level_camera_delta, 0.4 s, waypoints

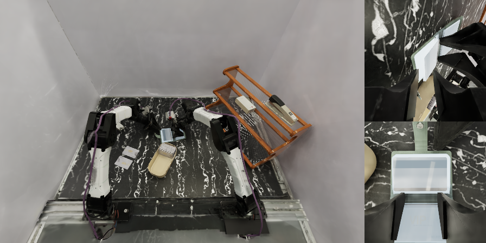R -53 790 532, -80 58 -16, -19 0 98, 52. L -141 777 548, 76 64 12, 63 -77 12, 22. Camera 812, 1 79 62, 100 -1 0

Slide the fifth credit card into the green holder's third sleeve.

R500500500500500500499 L507504505502500501499
